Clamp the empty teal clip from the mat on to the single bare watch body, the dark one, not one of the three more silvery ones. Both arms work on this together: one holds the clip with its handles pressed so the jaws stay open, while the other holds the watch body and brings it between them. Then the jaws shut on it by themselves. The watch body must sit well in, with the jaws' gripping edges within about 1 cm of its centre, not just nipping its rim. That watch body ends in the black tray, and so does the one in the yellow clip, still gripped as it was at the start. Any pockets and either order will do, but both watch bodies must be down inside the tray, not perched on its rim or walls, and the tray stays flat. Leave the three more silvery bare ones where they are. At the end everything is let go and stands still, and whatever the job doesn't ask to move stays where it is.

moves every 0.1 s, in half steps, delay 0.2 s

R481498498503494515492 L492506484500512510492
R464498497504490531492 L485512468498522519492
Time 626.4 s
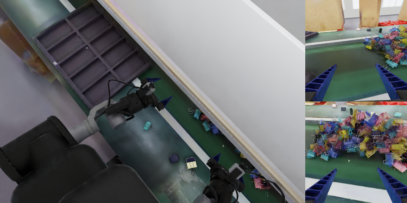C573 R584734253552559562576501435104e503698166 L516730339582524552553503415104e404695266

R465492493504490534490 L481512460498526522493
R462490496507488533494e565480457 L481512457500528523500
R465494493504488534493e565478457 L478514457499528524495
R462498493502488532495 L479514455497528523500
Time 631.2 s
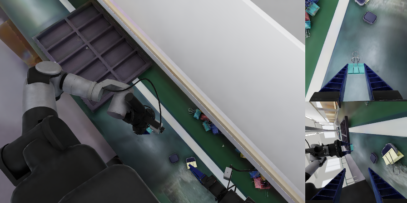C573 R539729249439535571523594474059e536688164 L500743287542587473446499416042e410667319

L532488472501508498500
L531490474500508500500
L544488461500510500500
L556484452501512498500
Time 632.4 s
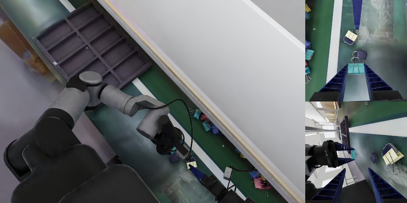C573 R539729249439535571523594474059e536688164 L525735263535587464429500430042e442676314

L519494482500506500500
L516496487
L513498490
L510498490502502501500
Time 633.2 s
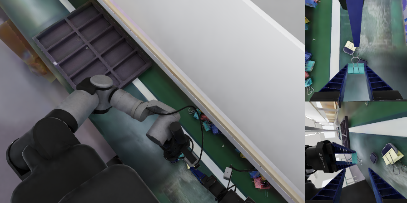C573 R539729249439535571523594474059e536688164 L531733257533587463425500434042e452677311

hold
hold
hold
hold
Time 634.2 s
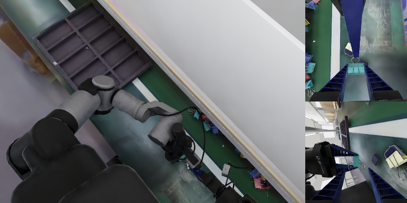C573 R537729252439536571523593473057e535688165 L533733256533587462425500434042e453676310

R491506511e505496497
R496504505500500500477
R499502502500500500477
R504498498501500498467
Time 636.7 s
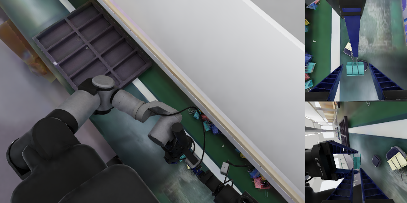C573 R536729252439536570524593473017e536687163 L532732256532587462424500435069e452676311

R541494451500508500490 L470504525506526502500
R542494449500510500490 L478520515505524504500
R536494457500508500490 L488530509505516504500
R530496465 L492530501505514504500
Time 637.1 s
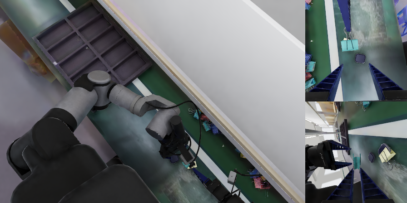C573 R543728245442536573523593472017e538686160 L527732260527588460417500445069e451674314

R524496473500504500490e513482480 L496522499504512501500
R513496487e511484483 L496520499503510500500
R502502494 L496520499502508501500
L496518499502506501500
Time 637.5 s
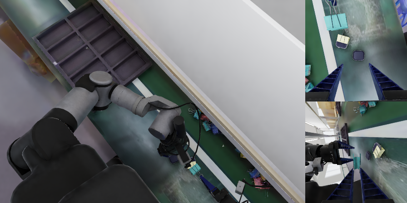C573 R549727238445536576521593471017e539683156 L525737261521590461412501453069e451674313

L496514499502506501500
L496514499
L496514499502504501500
L496514499502506501500
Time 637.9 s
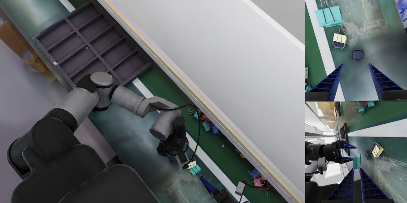C573 R549727238445536575521593470017e540682155 L524741261519590461409500458069e452674313

Re508490493 L498512499502506501500
Re508490493 L500506500
hold
hold
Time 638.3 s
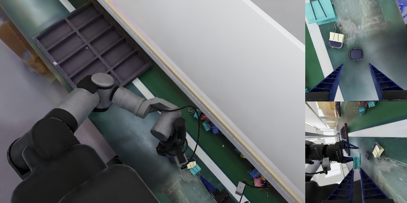C573 R549727238445536576521593471017e540681154 L523743261517591461408500461069e452675312

hold
hold
hold
hold
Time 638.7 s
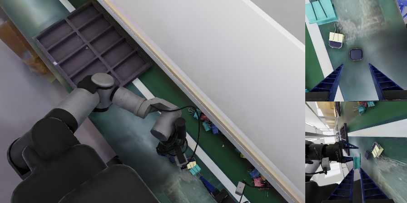C573 R549727238445536575521593471017e540681154 L523743261517591461408500461069e452675312

hold
hold
L503524490
L506548479
L500550480
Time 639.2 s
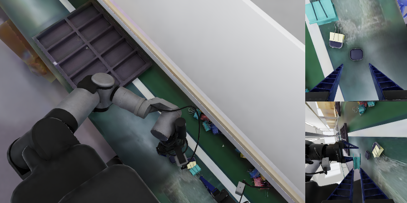C573 R549727238445536575521593471017e540681154 L523744261517591461408501461069e453675312

L501540486
L502528491499498502495
L499522492499498502495
L498512496500500500460
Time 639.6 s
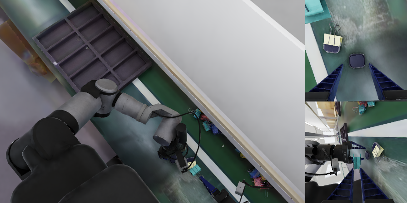C573 R549727238445536575521593471017e540681154 L525752257517591461408500461068e454678308

L497504498500500500460
L498502499500500500460
L498500499500500500460
L497500500500500500460
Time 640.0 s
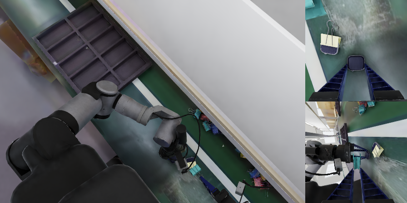C573 R549727238445536575521593471017e540681154 L525754256517591461408500461045e454679307

L497502500500500500460
L499482502494494498490
L500458500489490494490
R489502511500498500490 L502448507483482489490
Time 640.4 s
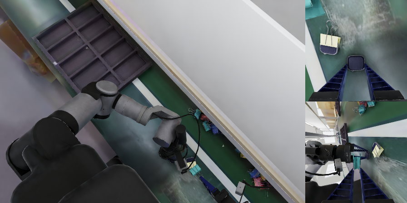C573 R549727238445536575521593471017e540681154 L524754256517590460408500460045e453679307

R479504524500496500490 L501446511478478485490
R465506538500492500490 L496456525477478484490
R462506541500492500490 L496466528480480487490
R468504534 L496480525486484492490
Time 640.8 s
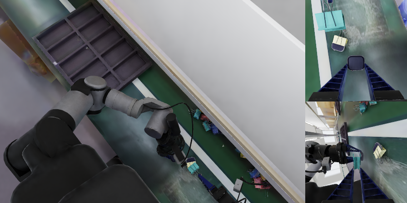C573 R547728241444537574522593471017e540682155 L524744258530583452414501449045e443679311

R475504526500496500490 L498484519488490493490
R477504523 L496488518491492493490
R481502521500496500490 L499492517494492495490
R485502516 L497494510494494498490
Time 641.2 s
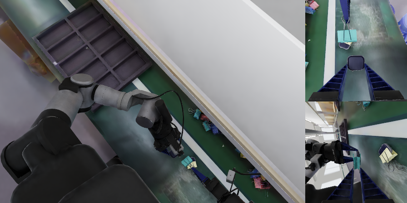C573 R540729248441537572523593472017e539684159 L524740264541574447420501440045e432679313

R489502514 L500494510495494496490
R489502511502498501490 L500496510495494496490
R489502511 L499494507495496496490
R489502511500496500490 L500494510497496498490
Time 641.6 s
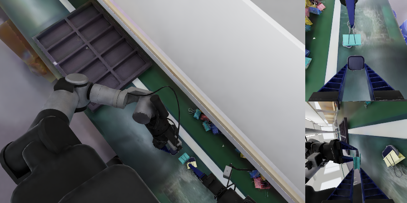C573 R538729251440536572524593472017e539685160 L523739265544572446423500437045e429679313

R489502511 L500496510497496498490
R491500508 L499496507
R495502503 L499498504e497492508
Le501492508
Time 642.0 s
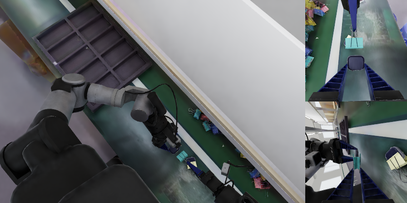C573 R537729253439536571524593473017e539685162 L523738267547569445424500435045e426679313

hold
hold
hold
hold
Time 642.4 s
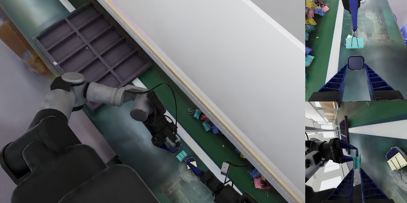C573 R536729253439536570524593473017e539685162 L523738267547569446424500434045e426678314

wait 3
L509496492
L515492484499498502490
L511494486
L509496489
L509496489
L510494487
